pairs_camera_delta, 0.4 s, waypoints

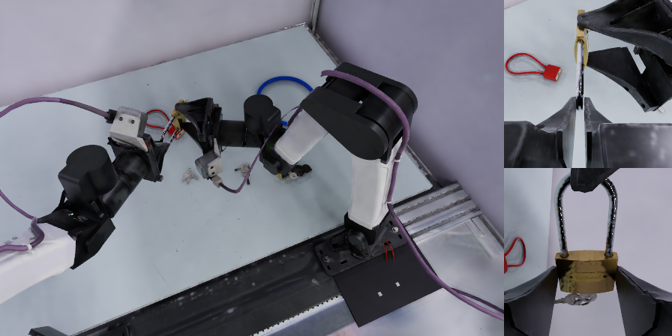R -153 -109 699, -100 -5 5, -2 -53 -85, 57. L -189 -48 654, 30 -71 64, 95 25 -18, 6. Camera 700, -1 -51 -86

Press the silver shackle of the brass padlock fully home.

R: position x=-6 y=+22 z=-12 rotation rx=+0.4 ry=-3.4 rz=-6.5 grip=-41 | L: position x=+5 y=-8 z=+2 rotation rx=-0.2 ry=+1.5 rz=-0.7 grip=-6
